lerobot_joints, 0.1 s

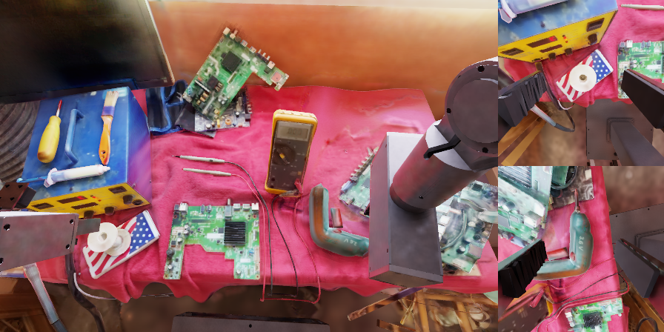R joints 130 -99 -97 -83 -22 132 117, 383 -200 125, -4 -17 -99, -98 21 0, 69. L joints 65 102 -57 -114 20 134 -36, 367 277 182, 31 0 -95, 0 -100 0, 75. Camera 294 -10 529, 46 4 -89, 4 -100 -2
{"right_j1.pos": 130.4, "right_j2.pos": -99.0, "right_j3.pos": -96.7, "right_j4.pos": -82.7, "right_j5.pos": -22.3, "right_j6.pos": 132.0, "right_j7.pos": 116.6, "right_grip.pos": 71, "left_j1.pos": 64.7, "left_j2.pos": 101.7, "left_j3.pos": -57.5, "left_j4.pos": -113.9, "left_j5.pos": 19.6, "left_j6.pos": 133.7, "left_j7.pos": -36.0, "left_grip.pos": 79}

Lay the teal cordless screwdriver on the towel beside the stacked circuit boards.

{"done": true}
